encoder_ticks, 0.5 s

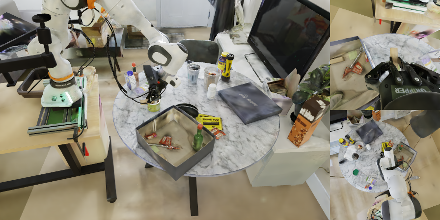R joints -25 27 3 -112 -6 111 -23, 431 -203 166, -50 9 -86, -3 99 13, 25. Camera 307 -1080 907, 17 71 -68, 97 -24 -1
1763,2351,2082,774,1975,3316,1787,25

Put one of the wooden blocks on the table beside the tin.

1782,2333,2103,657,2002,3423,1832,0
